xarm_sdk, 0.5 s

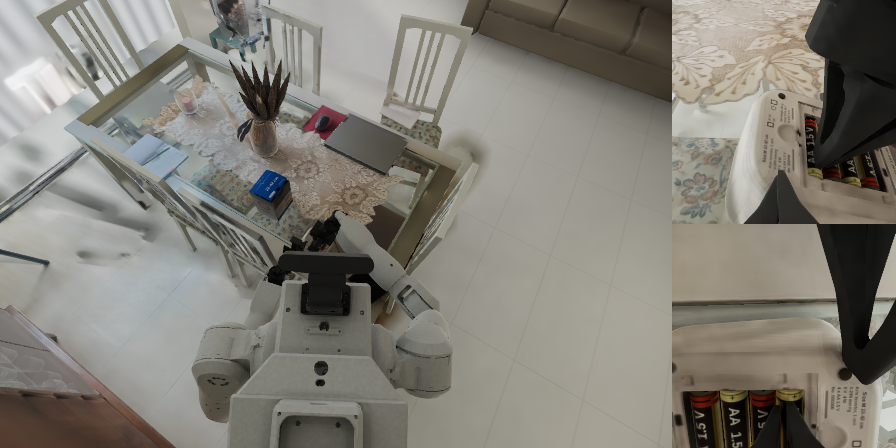R 538 68 66, 1 40 -92, 45 81 36, 3. L 517 113 79, 84 -43 -34, -46 -89 0, 0. Camera -101 -11 1387, 48 0 -88, 3 -100 2
right.set_servo_cartesian([537.6, 67.6, 65.5, 158.3, -9.9, 155.0])
right.set_gripper_position(32)
left.set_servo_cartesian([516.5, 112.5, 79.3, -179.8, -70.0, -27.3])
left.set_gripper_position(0)

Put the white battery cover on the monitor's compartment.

right.set_servo_cartesian([534.2, 50.0, 86.8, 159.1, -11.8, 149.0])
right.set_gripper_position(35)
left.set_servo_cartesian([514.2, 113.6, 69.9, -180.1, -67.9, -26.5])
